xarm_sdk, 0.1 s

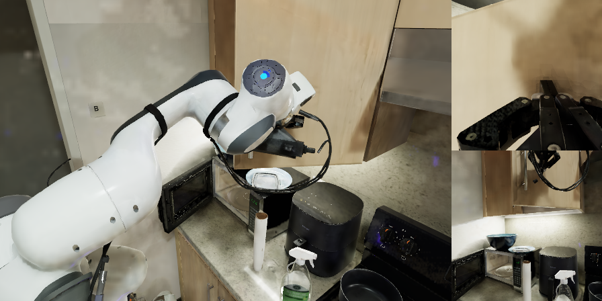R 495 -187 723, 76 37 -53, -43 90 1, 1. Camera -134 -590 986, 65 64 -42, 70 -71 0
arm.set_servo_cartesian([494.8, -186.6, 722.5, 178.8, 57.7, -155.4])
arm.set_gripper_position(10)

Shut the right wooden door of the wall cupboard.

arm.set_servo_cartesian([538.3, -160.9, 715.8, 179.7, 56.8, -162.6])
